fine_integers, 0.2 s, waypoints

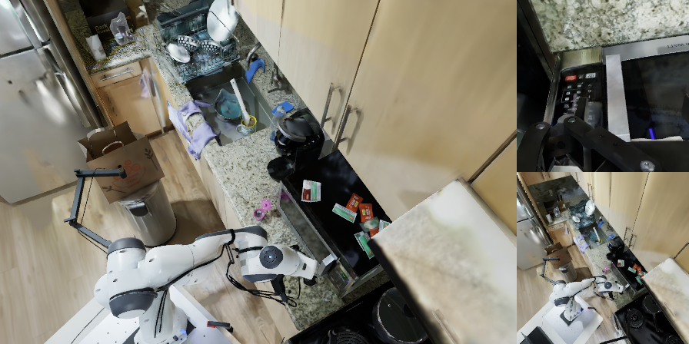R 468 -312 236, 45 -22 -87, 44 90 0, 88. Camera -18 -451 1654, 40 33 -85, 66 -75 2
46776,-31222,23584,5936,25604,-1575,8760

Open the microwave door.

48512,-32654,22177,4988,25774,-1331,7294
